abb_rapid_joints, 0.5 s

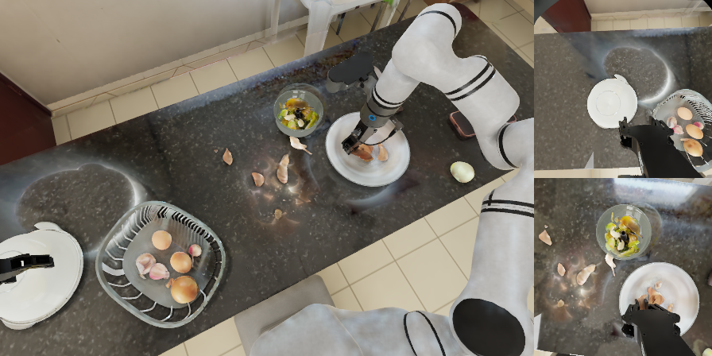R joints 63 53 -111 -69 -88 -110 198, 362 -312 67, 1 0 -100, 16 -99 0, 17. L joints -76 -41 127 42 83 111 -178, 376 403 143, 8 4 -100, -3 -100 -4, 61. Camera 180 11 645, 32 -15 -93, -43 -90 0
T_ROB_R: MoveAbsJ [62.8,52.8,-110.9,-68.5,-87.8,-110.2,198.4], vmax, fine, tool0;
T_ROB_R: g_MoveTo 16.7;
T_ROB_L: MoveAbsJ [-76.2,-41.2,127.1,42.3,83.0,111.5,-178.2], vmax, fine, tool0;
T_ROB_L: g_MoveTo 61.0;

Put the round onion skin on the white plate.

T_ROB_R: MoveAbsJ [59.3,54.6,-111.7,-71.0,-89.0,-107.0,200.0], vmax, fine, tool0;
T_ROB_R: g_MoveTo 28.7;
T_ROB_L: g_MoveTo 62.0;
